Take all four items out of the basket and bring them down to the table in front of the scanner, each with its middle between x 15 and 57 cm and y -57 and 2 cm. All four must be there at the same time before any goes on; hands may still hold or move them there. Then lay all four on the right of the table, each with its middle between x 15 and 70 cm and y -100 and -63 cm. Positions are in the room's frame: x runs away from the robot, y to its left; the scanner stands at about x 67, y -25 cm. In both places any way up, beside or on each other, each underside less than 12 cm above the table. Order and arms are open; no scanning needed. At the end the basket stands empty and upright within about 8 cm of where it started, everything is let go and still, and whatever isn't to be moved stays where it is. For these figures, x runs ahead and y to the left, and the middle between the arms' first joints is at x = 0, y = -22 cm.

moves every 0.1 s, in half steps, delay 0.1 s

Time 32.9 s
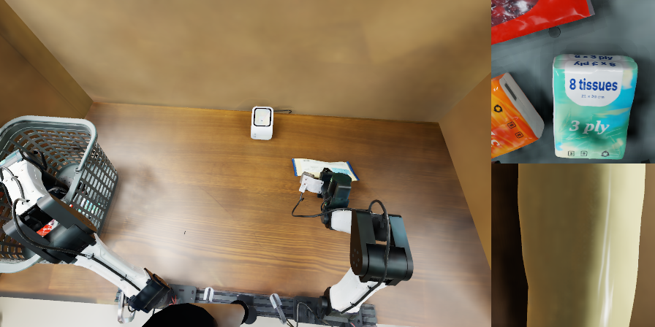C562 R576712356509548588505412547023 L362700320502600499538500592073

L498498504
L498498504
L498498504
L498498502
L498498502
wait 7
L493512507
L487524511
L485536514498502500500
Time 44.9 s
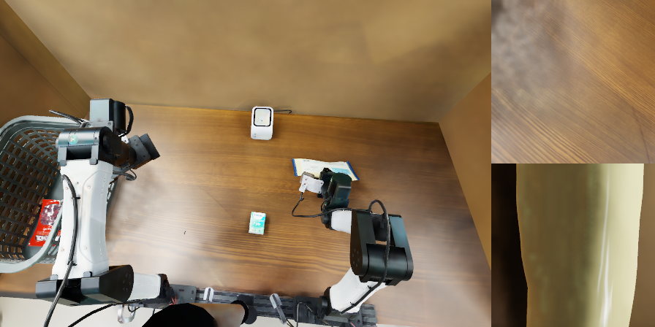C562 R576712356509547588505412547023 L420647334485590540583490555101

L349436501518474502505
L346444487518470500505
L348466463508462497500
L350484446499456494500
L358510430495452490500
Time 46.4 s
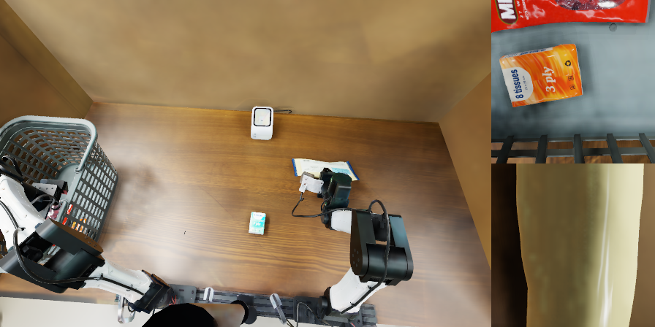C562 R576712356509547588505412547023 L362688307493600505503495600105

L507588473490472481500
L500544484495482490500
L497516486498488496500
L493502491500492500500
L493500491500494500500
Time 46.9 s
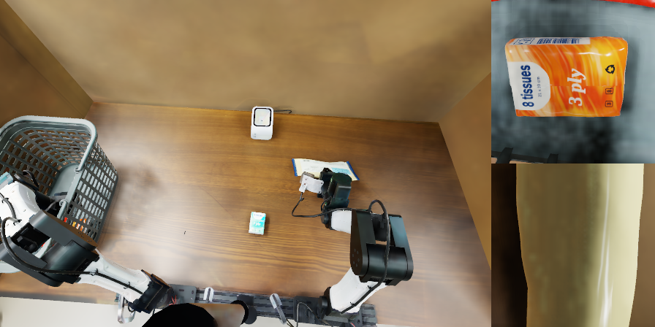C562 R576712356509547588505412547023 L364699304500600500493500600105

L493500491
L493500491
L493500493
L496500496
hold
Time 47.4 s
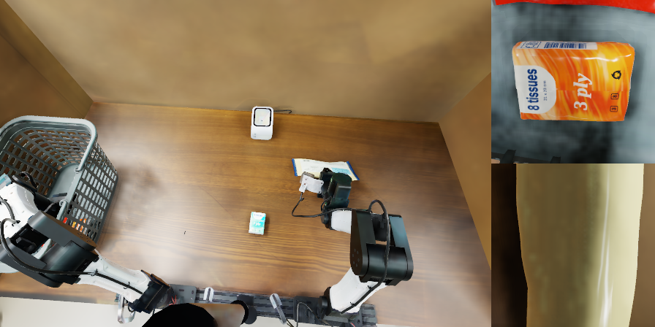C562 R576712356509547588505412547023 L363700303501600500491500600105

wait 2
L487514495
L475530490
L473544489
L481550490
L491550495498506496500
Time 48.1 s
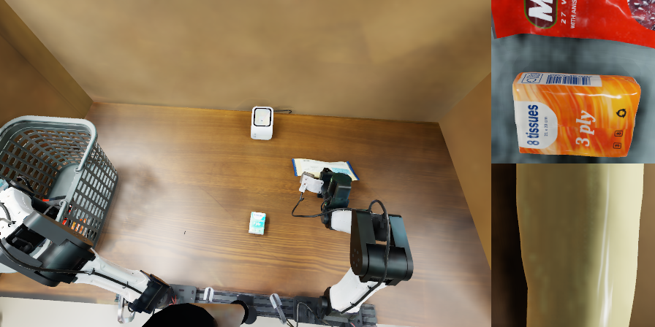C562 R576712356509547588505412547023 L358705302500600501488499599105

L498548498498508496500
L502542498498506498500
L504538498498506498500
L506532497
L506532497
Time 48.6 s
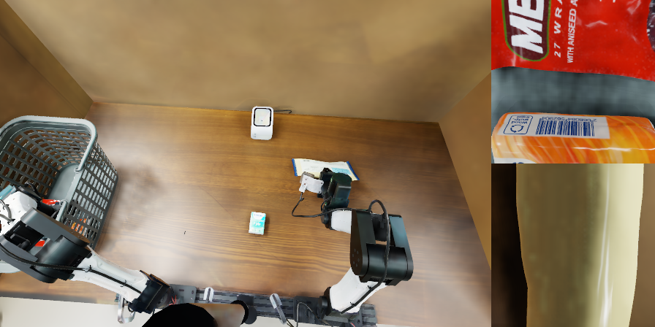C562 R576712356509547588505412547023 L357714302500600500489500599105

L506522495
L504512498
L504506498
L502504498
L502504498
L502504498
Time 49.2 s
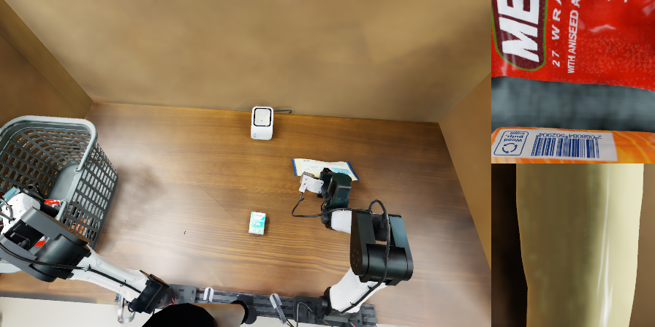C562 R576712356509547588505412547023 L358716302501600500490500599105

hold
hold
hold
hold
hold
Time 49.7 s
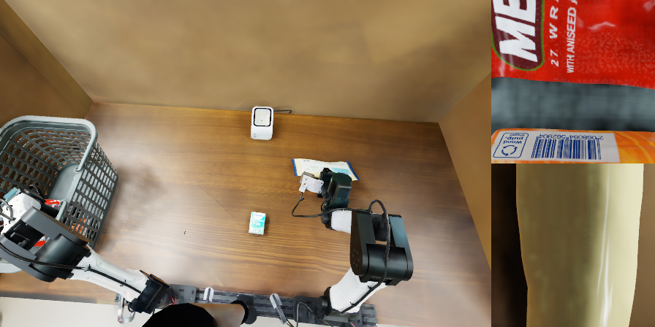C562 R576712356509547588505412547023 L358716302501600500491500600105

hold
L500498500500500500460
L500496500500500500460
L494460503500500500460
L491424507500500500460
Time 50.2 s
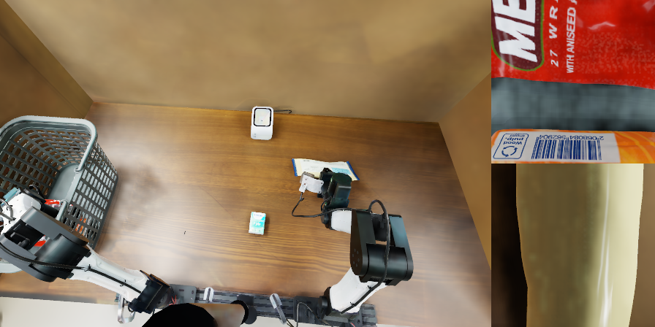C562 R576712356509547588505412547023 L359716301502600499491501600070

L477370516506510516460
L470336525513522529460
L478310524516534539460
L478288524519542548490
L484286526519548552490
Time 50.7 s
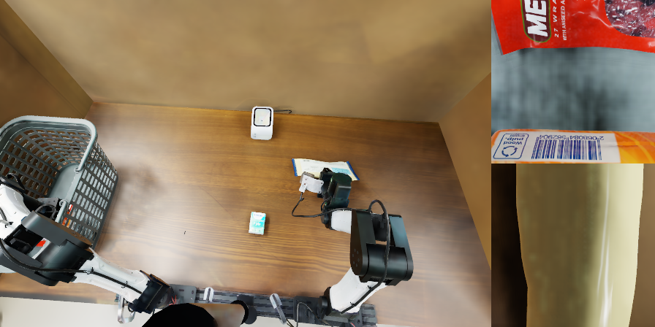C562 R576712356509547588505412547023 L355690303492600504503497600070

L492292523517550551490
L506298523515552549490
L517300526515554551490
L544316534513566549490
L564332536509574547490
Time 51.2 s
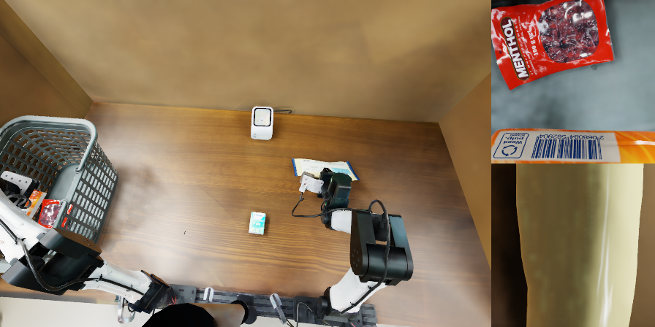C562 R576712356509547588505412547023 L355655309469593520537492593070

L590366541502584540490
L607392546497588534490
L625426546495590531490
L637446545495592529490
L650474531492590525490
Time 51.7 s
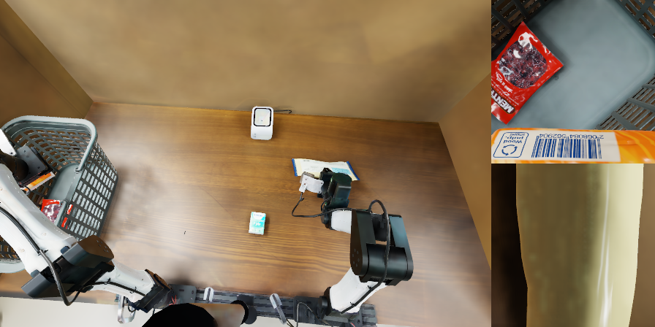C562 R576712356509547588505412547023 L375639319468588534580507559070

L653494525490590523490
L656524511485584515490
L655544501481578512490
L650562489481572510490
L643570482481566508490
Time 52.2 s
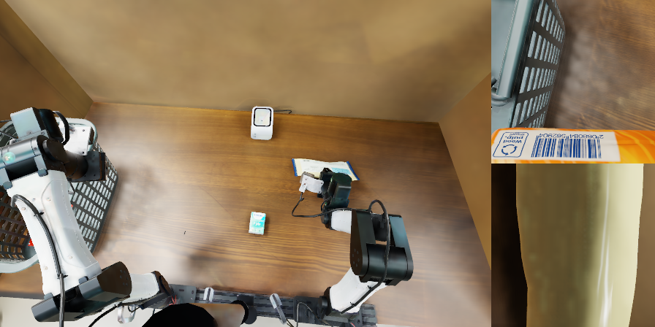C562 R576712356509547588505412547023 L408649323484592537599516503070

L636576475481560508490
L632576475483558508490
L628578475483556508490
L628578475484556506490
L626580476484554506490
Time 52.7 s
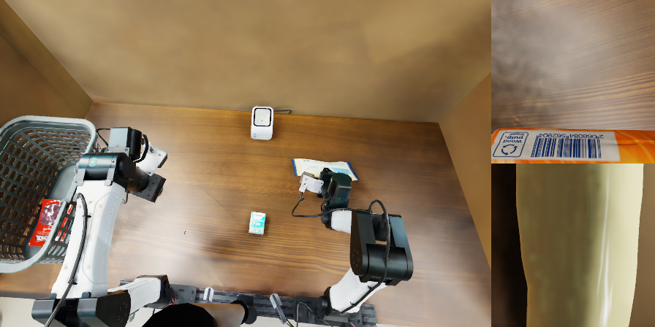C562 R576712356509547588505412547023 L438670319495597523589515457070

L628580475482554504490
L628582477480554504490
L629590479478554502490
L628594477476554502490
L630594475476556500490
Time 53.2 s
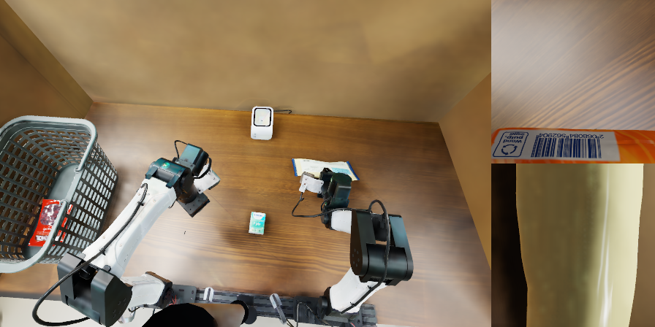C562 R576712356509547588505412547023 L465690316497599510564509424070

L614590475478550498490
L596586476480544498490
L562582480486526497490
L541584484491514495490
L519572484496506496490
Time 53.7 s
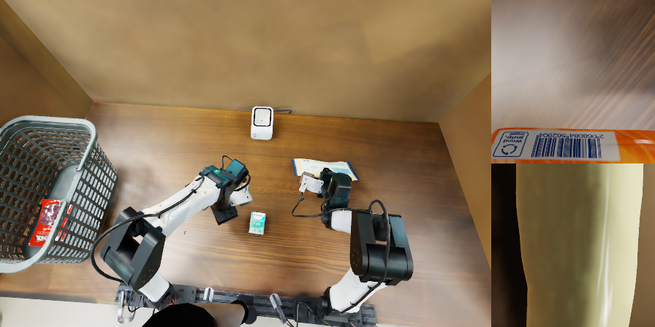C562 R576712356509547588505412547023 L482711314497600500543501410070

L511560485496504496490
L511544487496504496490
L511534489
L511518491
L511506491
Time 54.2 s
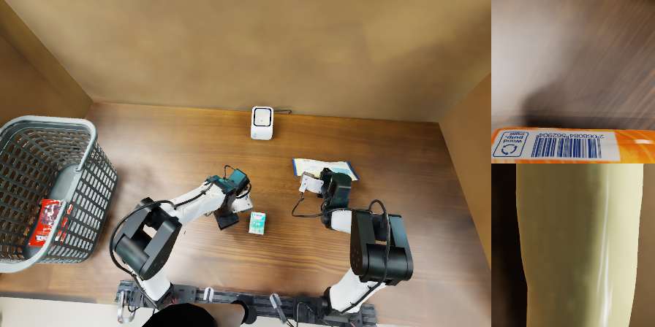C562 R576712356509547588505412547023 L482721313497600498542500409070

L511498493500502496538
L513496493500502496538
L511496493498502496529
L513496493
L512496495
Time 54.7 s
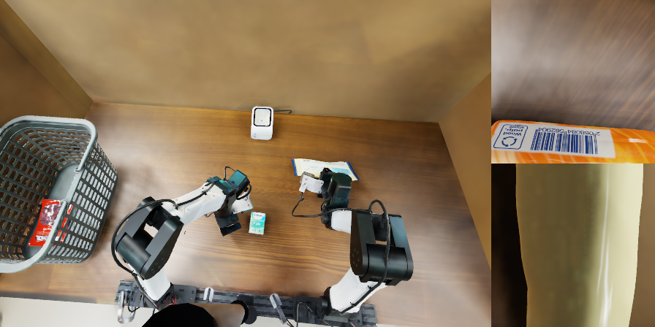C562 R576712356509547588505412547023 L482722312497600498542499409106

L510496497
L506496499
L504496502
L502496502
L502496502
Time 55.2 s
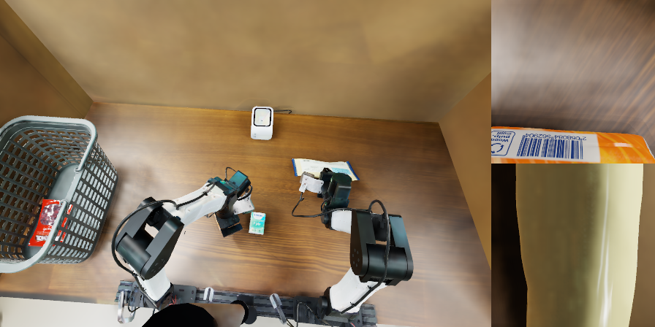C562 R576712356509547588505412547023 L483722312499600497541498409106

L502496504
L502496504
L502496504
L502496504
L502496504
L500496504
L500498502
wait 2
L503474506
L507448511
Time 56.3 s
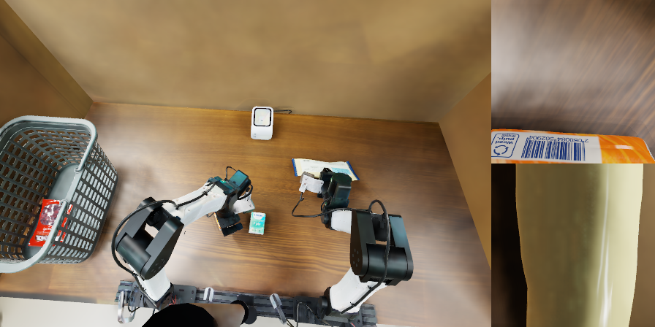C562 R576712356509547588505412547023 L483721312498600497541498409106

L512414515
L509394513506500495500
L475374512514494497500
L445364513520490498500
L403374518524484502500
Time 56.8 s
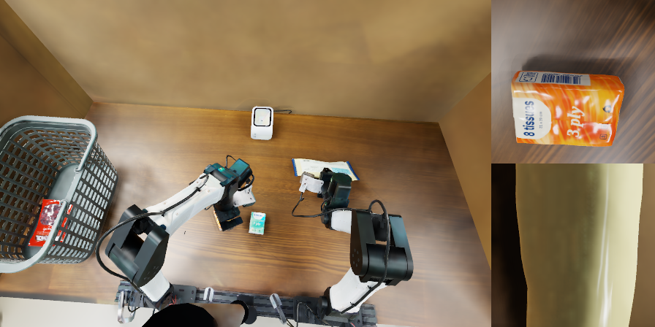C562 R576712356509547588505412547023 L481700311498600496542498409106

L372390527529480505500
L354402524529480511500
L349406521530482515500
L349404521530482517500
L349404521528484517500
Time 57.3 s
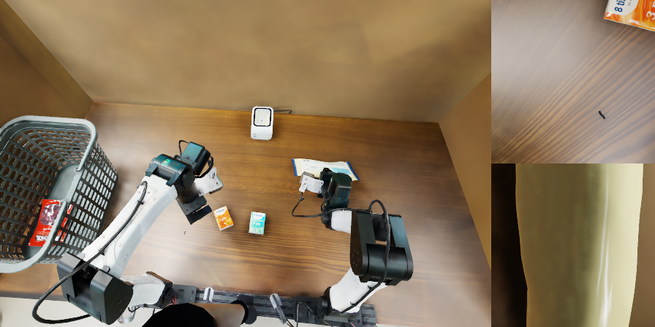C562 R576712356509547588505412547022 L455678315494599512558513420106

L347404517528484517500
L349404513526486520500
L348404509524486520500
L350404509522488520500
L350406505520488518500
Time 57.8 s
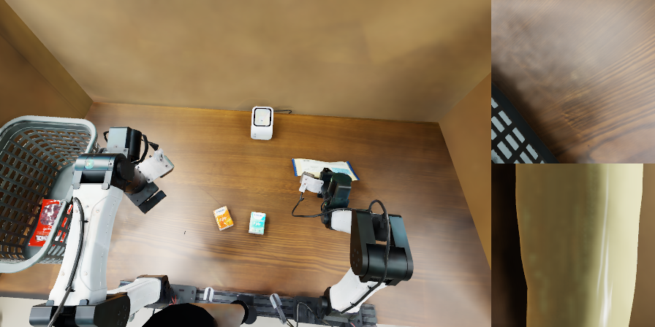C562 R576712356509547588505412547022 L424658318483594529570532436106

L354410504518488518500
L356420506515488515500
L360426506515488513500
L358432502515484511500
L355438498517482508500
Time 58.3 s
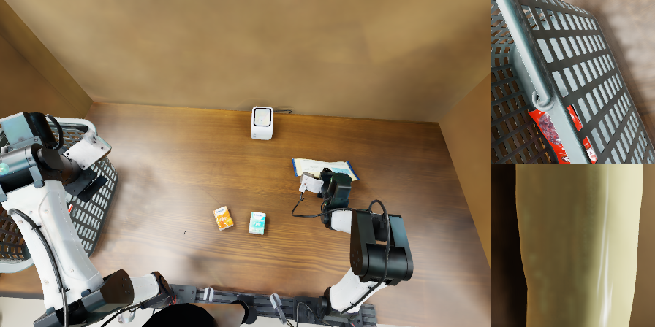C562 R576712356509547588505412547022 L391637319466585540575550456106

L350458487515472505500
L347474477512466503500
L354524470508460497500
L362566465506456495500
L390616467492462483500
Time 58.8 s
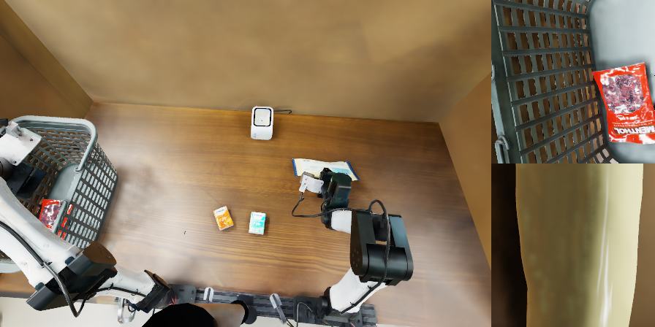C562 R576712356509547588505412547022 L359633314451579538580558482106

L412654464479468466500
L429674469472472465500
L435680470473474467500
L445680467473476471500
L446676463475476472500
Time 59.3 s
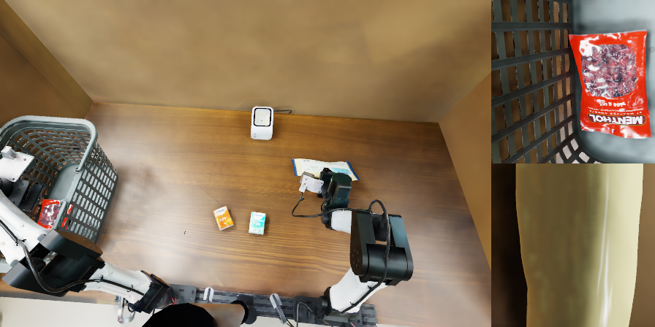C562 R576712356509547588505412547022 L345664311465592519592537489106

L450672461473476472500
L454670460473476472500
L462638466478480478500
L471610467482482484500
L481564472489488491500
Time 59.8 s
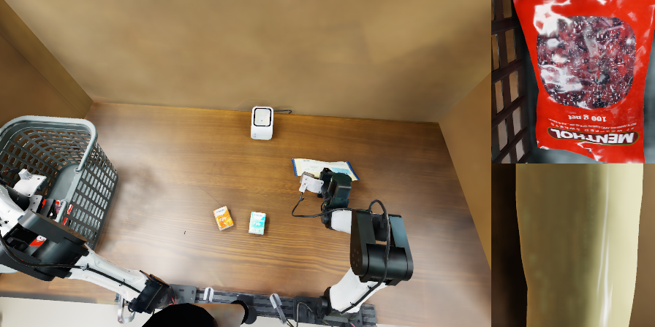C562 R576712356509547588505412547022 L338693307481598503598519495106

L488536477492490497500
L490520481494494499500
L490518483494494499500
L490518483494494499500
L490518485496494500500
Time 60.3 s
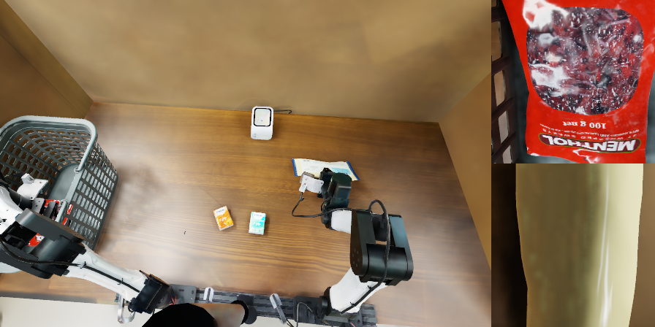C562 R576712356509547588505412547022 L337696306482598501598518497106

L493514487
L497510490
L503510492
L504508496
L502506498
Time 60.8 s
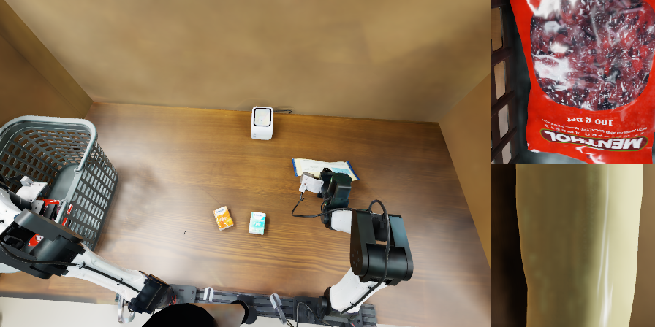C562 R576712356509547588505412547022 L336697304481598499598519499106

hold
hold
hold
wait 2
L501512506
L499524512
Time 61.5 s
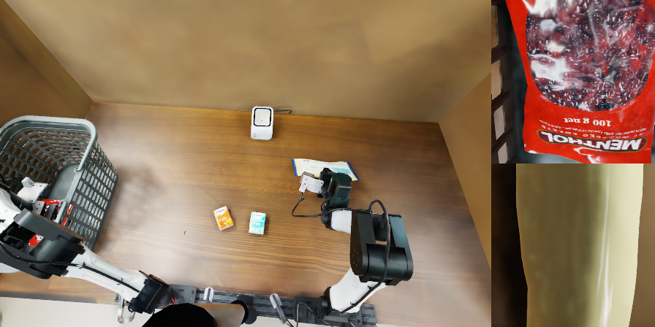C562 R576712356509547588505412547022 L336698304481598499598519499106

L501536514
L504542518
L508546515
L507542513
L507538513
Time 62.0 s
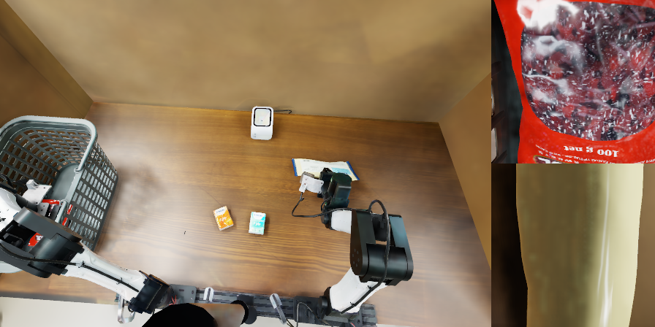C562 R576712356509547588505412547022 L335705305481598500598519501106

L507538513
L509538511
L509538511498504496500
L509536511498504496500
L509534511
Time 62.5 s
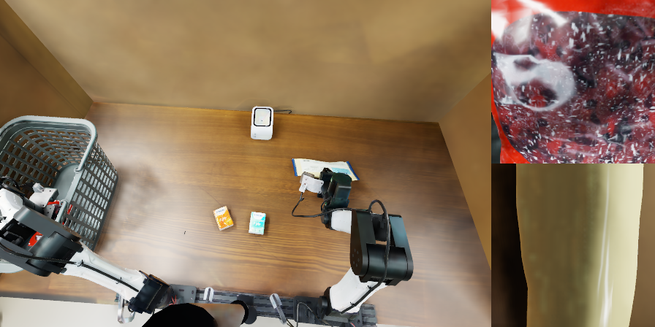C562 R576712356509547588505412547022 L334712305481598500598519501106

L509524511
L509514511
L507506511
L507504511
L507504511
L507504511
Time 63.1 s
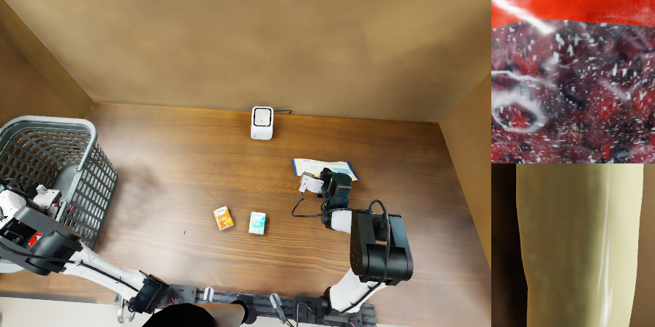C562 R576712356509547588505412547022 L335714306482598499598518501106

L505504508
L502502504
hold
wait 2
L496504500499500488500
L492508499500500478500
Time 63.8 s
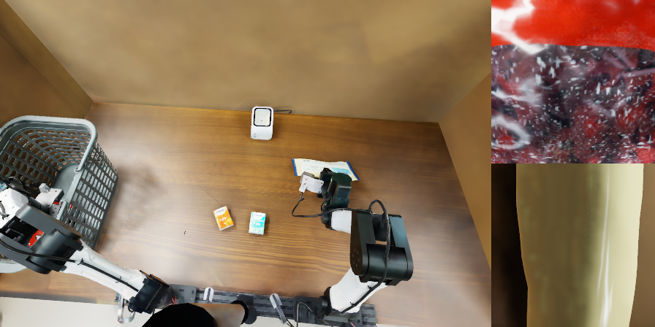C562 R576712356509547588505412547022 L336715306484599498599516499106

L492506503502500480500
L501504506507500485500
L511504505507500487500
L520504502507500485500
L522504502507498485494
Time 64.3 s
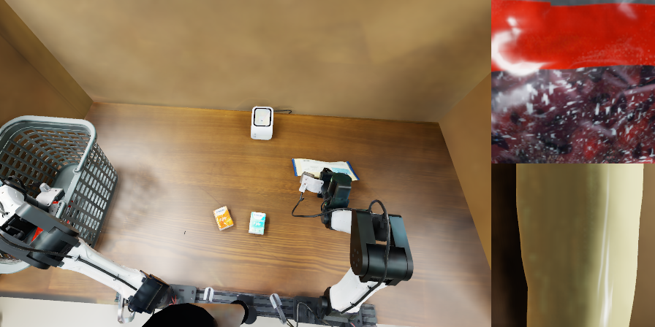C562 R576712356509547588505412547022 L337717307493600496600507499106

L526502501507498485494
L528502501507498487494
L532504501507498485500
L528502501505498487500
L526502499505498489500
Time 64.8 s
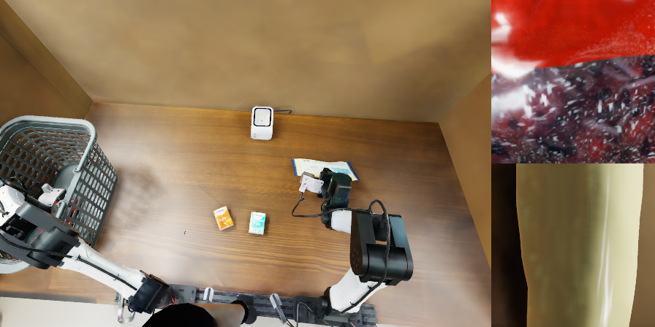C562 R576712356509547588505412547022 L339717307497600497600503498099

L524502498505498489500
L524502498505498489500
L522502498505498489500
L522502498505498489500
L520500500505498489500
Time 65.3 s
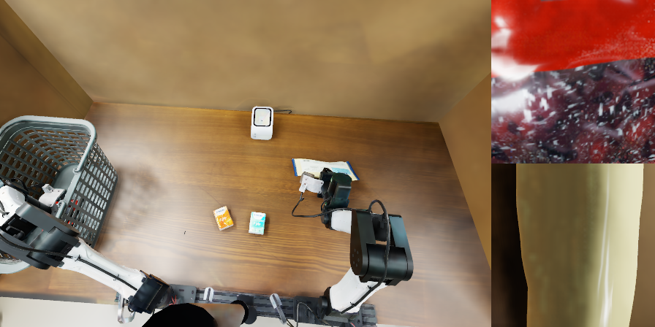C562 R576712356509547588505412547022 L340717307498600497600502498099

L516500500505498491500
L510500503504498496500
L506500501
hold
hold
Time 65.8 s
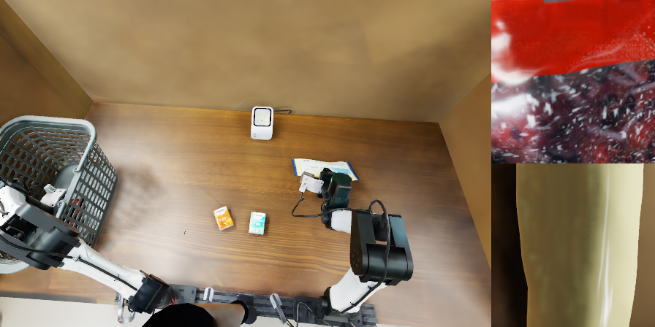C562 R576712356509547588505412547022 L343718307502600499600498499099

hold
hold
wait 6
L498498500500500500460
L498498500500500500460
L498498500500500500460
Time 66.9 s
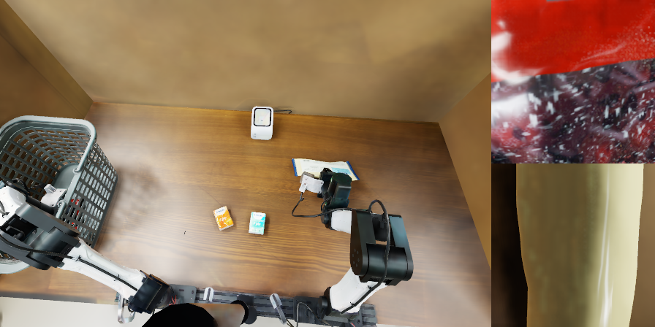C562 R576712356509547588505412547022 L343718307502600499600498499096

L498498500500500500460
L498498500500500500460
hold
L492460503
L489424507
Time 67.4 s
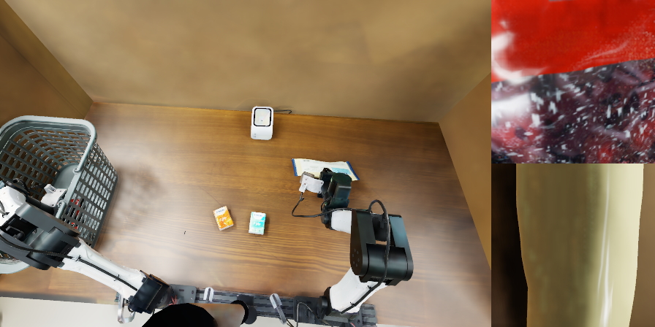C562 R576712356509547588505412547022 L346717306506600498600494499095

L478372520512500521490
L475340529524498538490
L497312526531496545490
L507282527537496553490
L521280528538496555490
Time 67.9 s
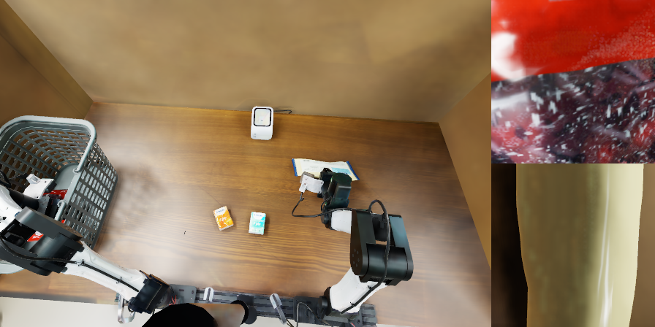C562 R576712356509547588505412547022 L345689309492599511600508502095

L529296527535496549490
L531310527535494547490
L527308528535494547490
L534300535539492550490
L544292538543492552490
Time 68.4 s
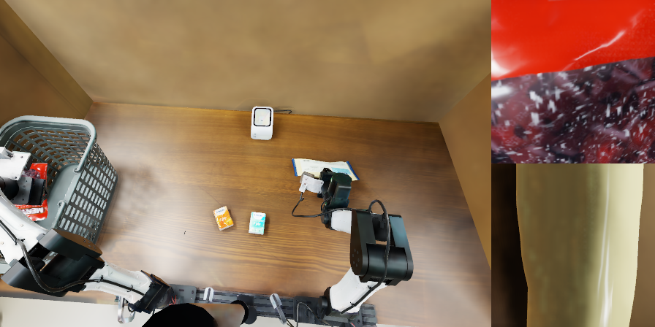C562 R576712356509547588505412547022 L353653315467589532594533508095

L567314552542490540490
L581332564541488530490
L604386580536490502490
L617430587530488483490
L619474591525488471490
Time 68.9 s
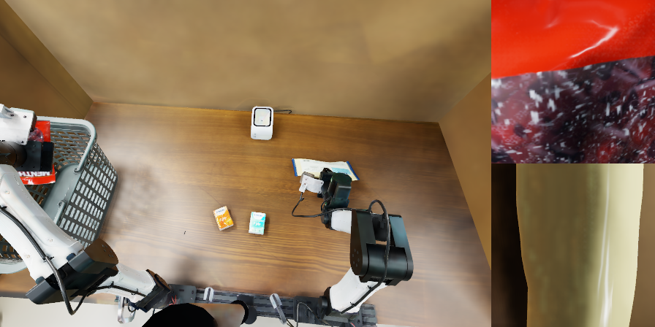C562 R576712356509547588505412547022 L376627330462576553592537513095

L618510595523486468490
L624540578511484469490
L631552562503482474490
L632552537496478482490
L627548522493474491490
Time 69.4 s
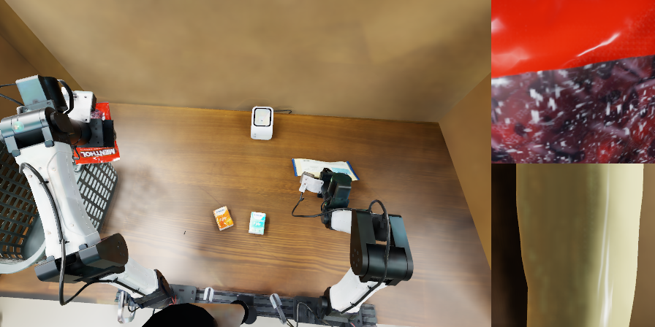C562 R576712356509547588505412547022 L408642348484585551599512511095

L620552510492472497490
L617562505490472499490
L615570503488472499490
L615572507488472499490
L616584513486474497490
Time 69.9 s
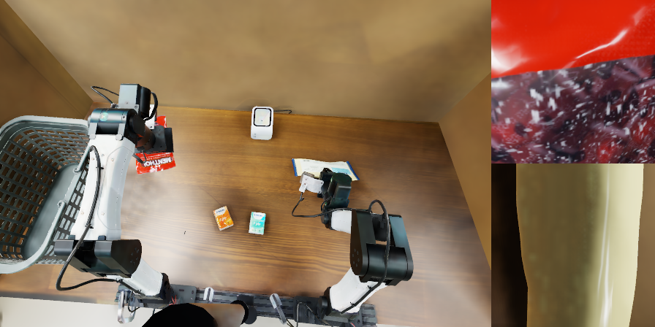C562 R576712356509547588505412547022 L440658348489593536599506515095

L618598515482476498490
L622600516482476498490
L628598516481478496490
L632596517483480494490
L639590521485482491490
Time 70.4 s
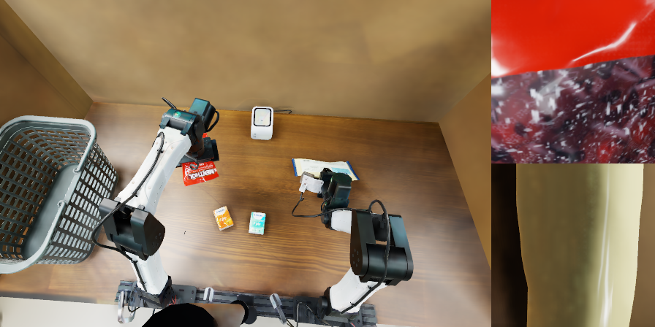C562 R576712356509547588505412547022 L468682347491599514597505522095

L643584524487482489490
L647586524487484487490
L629588522489486489490
L612588519491486491490
L576588517497490494490
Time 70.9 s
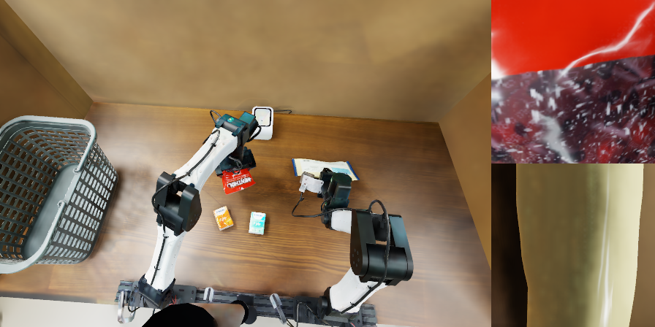C562 R576712356509547588505412547022 L496704349499600497596502528095

L550588517504492498490
L524576516508496499490
L507572507506498503490
L501562506505500506490
L501550508505500506490
